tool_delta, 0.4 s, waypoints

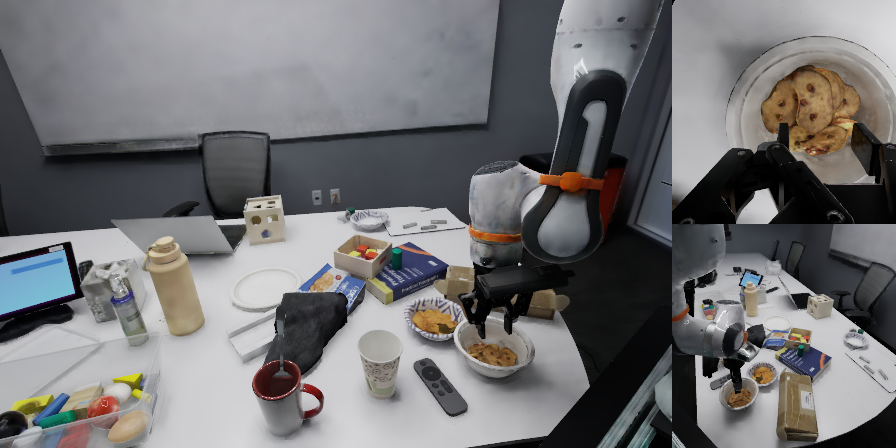R 290 521 563, 9 99 -7, -99 8 -6, 51. Camera 615, -3 42 91, 100 7 0

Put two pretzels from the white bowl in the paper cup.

R505507563500500500501
